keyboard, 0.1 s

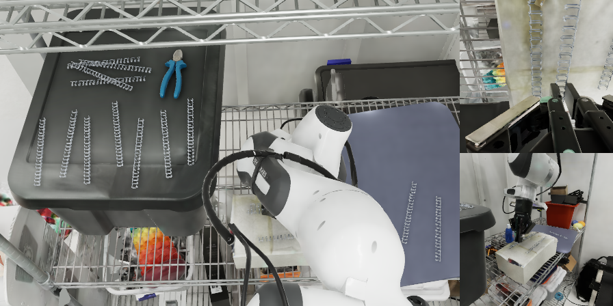R 30 1012 493, -32 95 -4, 1 -4 -100, 12. Camera 1150, -5 84 54, 100 6 0

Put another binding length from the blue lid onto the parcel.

> f1 x12
